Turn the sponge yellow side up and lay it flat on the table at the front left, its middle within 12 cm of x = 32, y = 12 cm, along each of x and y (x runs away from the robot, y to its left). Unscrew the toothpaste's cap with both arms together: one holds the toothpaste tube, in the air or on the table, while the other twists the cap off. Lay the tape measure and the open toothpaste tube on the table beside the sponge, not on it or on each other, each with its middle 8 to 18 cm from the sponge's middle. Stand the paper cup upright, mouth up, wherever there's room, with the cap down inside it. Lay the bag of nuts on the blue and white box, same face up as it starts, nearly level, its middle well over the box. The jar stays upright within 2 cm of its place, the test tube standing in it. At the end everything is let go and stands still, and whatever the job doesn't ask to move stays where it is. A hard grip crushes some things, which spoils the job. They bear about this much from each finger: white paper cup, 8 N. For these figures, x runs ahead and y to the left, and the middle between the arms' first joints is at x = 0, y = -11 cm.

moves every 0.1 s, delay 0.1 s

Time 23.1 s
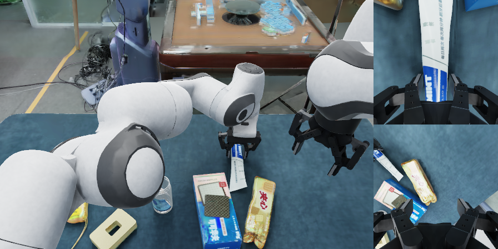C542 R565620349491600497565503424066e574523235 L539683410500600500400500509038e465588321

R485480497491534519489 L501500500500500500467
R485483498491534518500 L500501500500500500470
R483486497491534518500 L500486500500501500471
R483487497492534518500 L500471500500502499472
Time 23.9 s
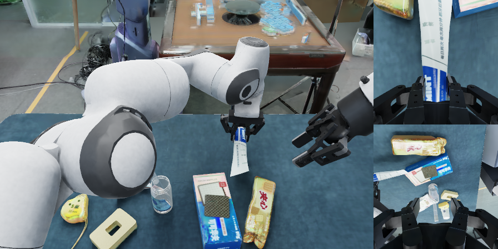C542 R552609346441580510466486407050e575525225 L539661410502600501401502514028e462577319

R479510497493534517500 L495441489500501498490
R481513497493535517500 L493446480500498497490
R485510498495526512500 L493467478499478494490
R490507499497517508500 L493484483498459491490
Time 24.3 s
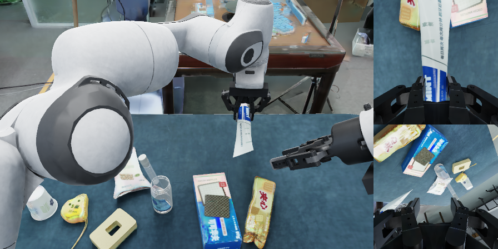C542 R544613344433567532433464435050e575529214 L538637406506600502400506508028e457562314

R496501502498508504500 L495498486496453490490
L495496483495453490490
L494492480492454491490
R501498501 L493494479490455491490
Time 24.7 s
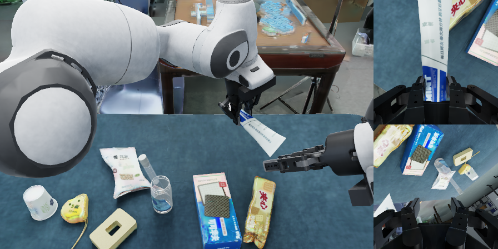C542 R542615344433565537428458444050e575531211 L537634400519598503420517442028e450549307

R501498501 L493498478487455491490
Re492498501 L493499478487455491490
Re492497501 L493498475484456492490
L492499476483456493490
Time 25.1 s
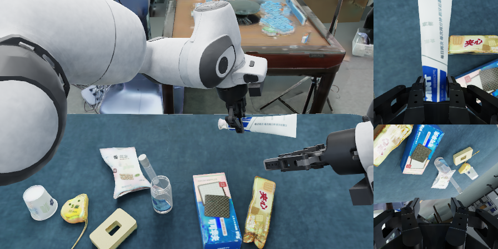C542 R543614344433564538428459444050e574531211 L534633391530595501478508403028e447540300

L492499477480457494490
L492499477479458494490
L493498476477459495490
L492498476476459497490
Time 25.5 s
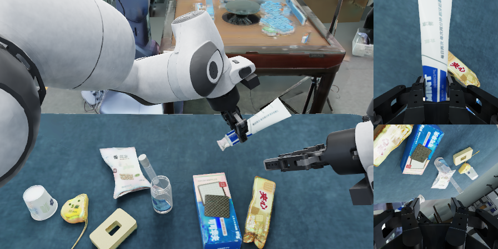C542 R543614344433564538428459444050e573530211 L532633382541591495541477412028e445534293

L492498476474460499490
L493498476473461500490
L493499477472462502490
Re493498501 L493499477471462503490
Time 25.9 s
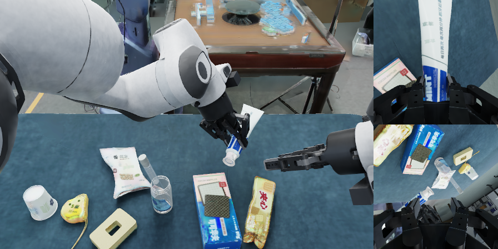C542 R543614344433564538428459444050e573530211 L529633373548586487579450465028e444531287

Re492498501 L493498478470463505490
L493498480470464506490
L494498481469465509490
L494499483468466510490
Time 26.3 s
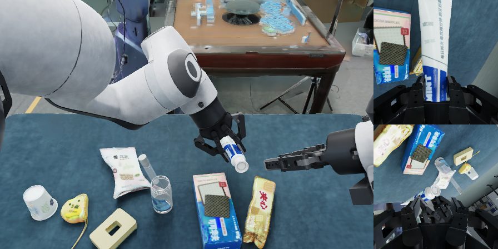C542 R543614344433564538428459444050e571529212 L527632365553581476583457536028e443529285

L494499483469468512490
L494498483470469512490
L495501483479479510490
L495504483488488506490
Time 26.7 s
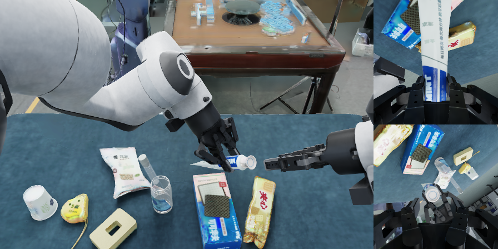C542 R543614344433564538428459444050e571529212 L525633358554577466558495581028e443529285

L496503489495494503490
L498500495
L500498500
hold
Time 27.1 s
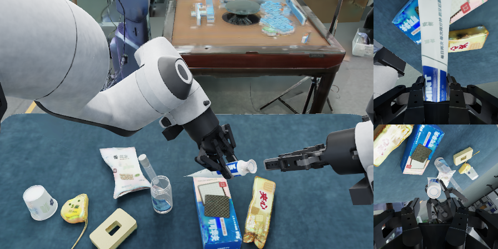C542 R543614344433564538428459444050e571529212 L524634355554576464552503585028e443528283

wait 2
R494509504
R487517507
R482523512
R482521514
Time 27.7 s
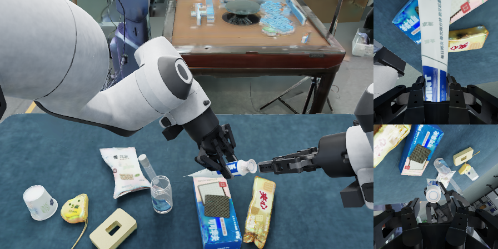C542 R539618345433564537428458444050e572528215 L524634355554576464552503585028e443528283

R488513511
R492510508
R497504505
R499502503
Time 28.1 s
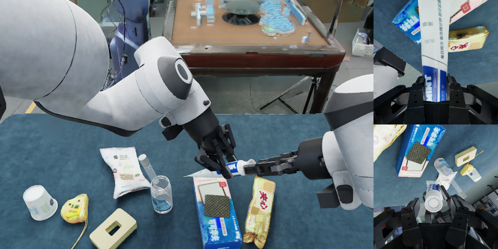C542 R534624349433564538428458444050e574525224 L524634355554576464552503585028e443528283

R501501502
hold
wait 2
R501501501500501499460
R500501501500501499460
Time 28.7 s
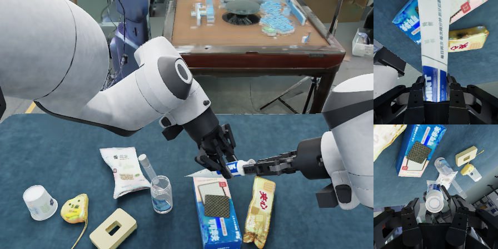C542 R534624349433564538428459444048e574525225 L524634355554576464552503585028e443528283

R499500500500500500460
R499500500500500500464
R500500500500500500473
R500500500500500500473
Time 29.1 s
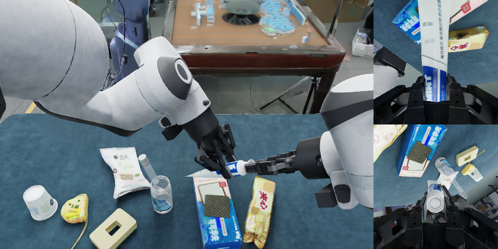C542 R534624349434565538428459444027e574525225 L524634354554576464552503585028e443528283

R500500500515485491473
R500499500530470482490
R501500499535466479490
R500500499535467480490e512505496
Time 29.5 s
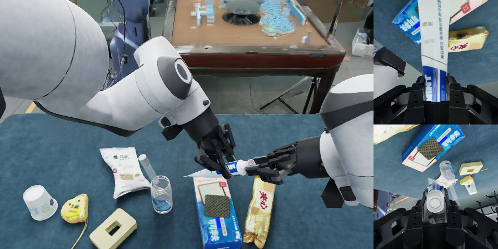C542 R534624350434565538444491418027e576525225 L524633355554576464552503585028e443528283

R500500499534467480490e511504497
R500500499535465479490
R500500499534466479490
R500500499534466480490
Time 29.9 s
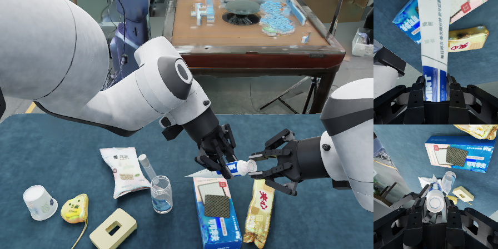C542 R534624350434565538496548412027e582527224 L524634355554576464552503585028e443528283

R499501499534466479490
R499501499534466480490
R498501498534466479490 L502498498
R499501498534466480490 L502498498
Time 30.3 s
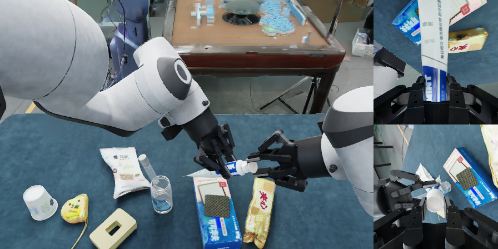C542 R535623350434565538551576460027e590531223 L524634355554576465552503586028e443528283

R501499497519481489490 L502498499
R503497496504496498490e498502491 L502498499
R505495495e489499489
R505494494
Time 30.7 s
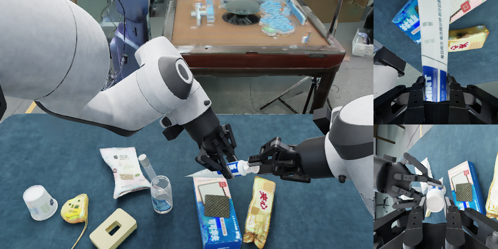C542 R536622349434564539567574492027e594534221 L525633354554576464552503585028e443528283

R505495495 L497502502
R505494495 L497502502
R503497496
R501499497
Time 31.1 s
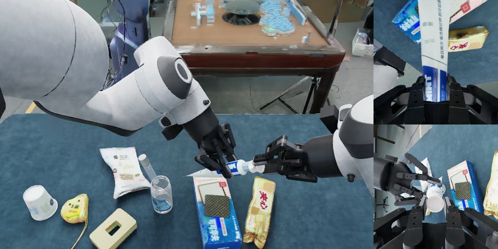C542 R538620348434565538567574491027e591534218 L524633355554576464552503586028e443528283

hold
hold
hold
hold
hold
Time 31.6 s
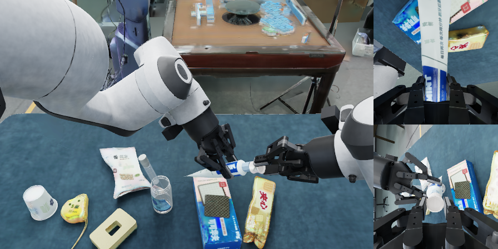C542 R538620347434565538567574491027e591534217 L524633355554576464552503585028e443528283

hold
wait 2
L498503495507508497490
L495506490515515493490
L491510481524524490490
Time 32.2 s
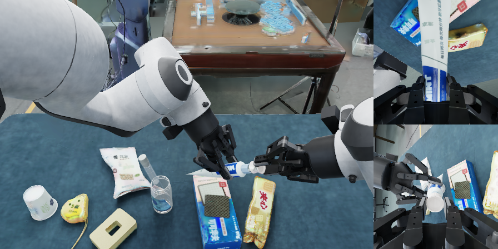C542 R538620347434565538567574491027e591535217 L524635354553577465559495580028e443528282

L488511476530531488490
R501489502 L487512475531533489490
R503478504 L487513476531534490490
R486469519487504500490 L487513478530535492490
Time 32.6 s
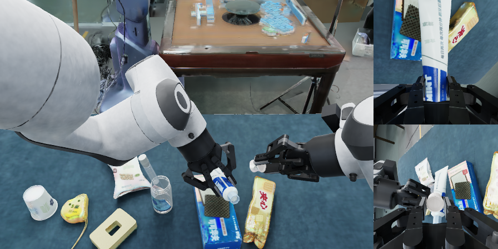C542 R538618348434565539567574491027e589533218 L519640345551582475584458535028e442524271

R470470533473508499490 L487513478530536493490
R454471545470506497490 L487513480529537495490
R455470547474506498490 L486513482528537497490
R458468533476507500490 L485512484527538499490
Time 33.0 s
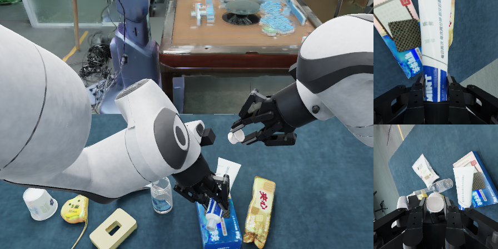C542 R524606360439577521567564461027e577524234 L514645336546587486580452465028e442521261

R453467525475507499490 L485512486526539500490
R443468516474507499490 L483512488524540502490
R443468511473508499490 L483513490523541503490
R444468499473508499490 L480513493521542504490
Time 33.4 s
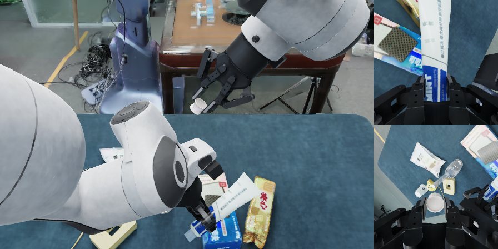C542 R503593368442581499561542433027e563520253 L508651331538592494541477412028e441520255

R443468493474507499490 L478514494520542505490
R442470487476506500490 L476514497518542506490
R443471486477506500490 L476513499517543507490
R457478490483505500490 L475513502515544508490
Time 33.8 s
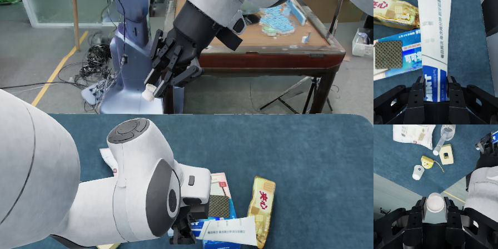C542 R480580363442578476553513416027e553521264 L499657328528596500478506403028e441520254

R470484494488503500490 L474513505513544509490
R488494498494501500490 L474514508510545509490
R496498499 L474514510508546509490
L475514509506546509490
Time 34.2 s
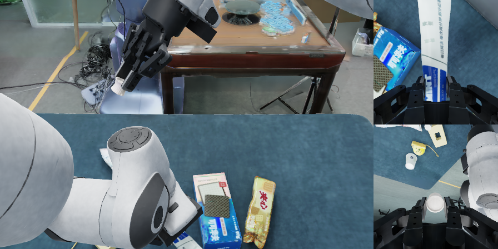C542 R470575360442575467549499413027e548522269 L489662330516599502420514441028e441520257

L478513508505545509490
L481513507503546509490
L482513508501546509490
L481527508499529506490
